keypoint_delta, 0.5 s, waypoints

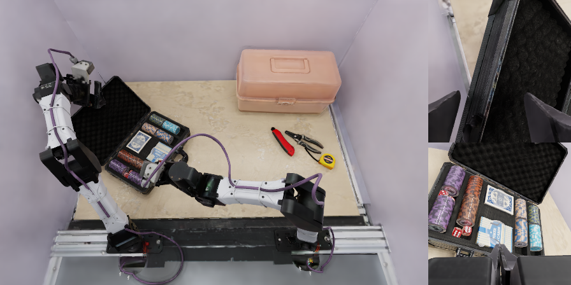R -197 733 316, -80 27 54, 34 -53 78, 0. L -489 732 595, 15 69 71, 96 6 -26, 76. Camera 925, -1 88 47, 100 1 0

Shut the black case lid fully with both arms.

R495491504499491504500491503 L500511505503501499493503497
